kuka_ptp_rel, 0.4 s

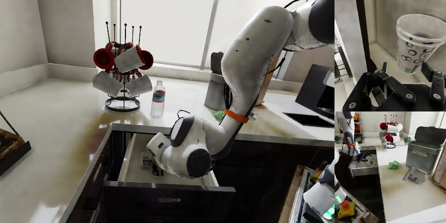R joints 26 40 13 -117 -107 127 68, 572 291 -89, 77 -27 -57, -47 35 -81, 77. Camera 172 682 369, 60 -69 -41, -71 -69 12

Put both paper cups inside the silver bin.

PTP_REL {A1 -8.40, A2 -4.33, A3 3.23, A4 -0.19, A5 20.59, A6 13.14, A7 -13.90}
GRIP(88.2)
